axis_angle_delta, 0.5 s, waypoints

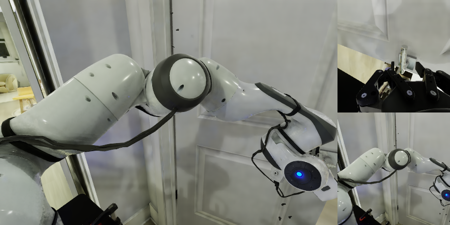R 725 -495 291, 87 -24 -43, 45 7 89, 58. Camera 9 -319 738, 75 53 -40, 57 -82 -3

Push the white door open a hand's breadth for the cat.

position: 4.0 -1.3 -2.3; rotation: -0.27 0.59 0.76 1.4; gripper: 1.8
